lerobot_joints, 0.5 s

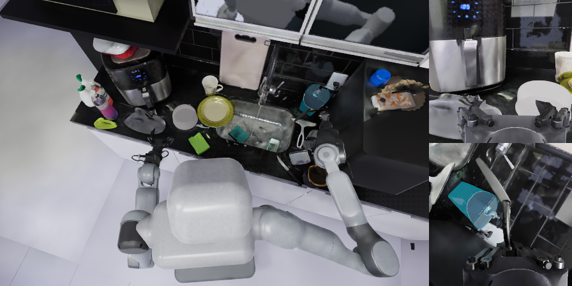R joints 47 -26 -79 123 -39 -16 -38, 484 -572 301, 86 -34 -38, 50 35 79, 13. L joints 75 -77 -31 -116 -9 28 4, 532 216 105, 95 -13 -27, -13 -99 0, 89. Camera -40 -47 1248, 38 -1 -92, -6 -100 -2
{"right_j1.pos": 47.2, "right_j2.pos": -25.7, "right_j3.pos": -79.4, "right_j4.pos": 122.6, "right_j5.pos": -38.6, "right_j6.pos": -15.5, "right_j7.pos": -37.8, "right_grip.pos": 15, "left_j1.pos": 74.6, "left_j2.pos": -77.0, "left_j3.pos": -31.4, "left_j4.pos": -116.0, "left_j5.pos": -8.8, "left_j6.pos": 28.0, "left_j7.pos": 4.0, "left_grip.pos": 100}

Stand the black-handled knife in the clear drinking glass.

{"right_j1.pos": 33.1, "right_j2.pos": -32.9, "right_j3.pos": -79.8, "right_j4.pos": 124.0, "right_j5.pos": -71.2, "right_j6.pos": -13.7, "right_j7.pos": -26.4, "right_grip.pos": 0, "left_j1.pos": 74.6, "left_j2.pos": -77.0, "left_j3.pos": -31.4, "left_j4.pos": -116.0, "left_j5.pos": -8.8, "left_j6.pos": 28.0, "left_j7.pos": 4.0, "left_grip.pos": 100}
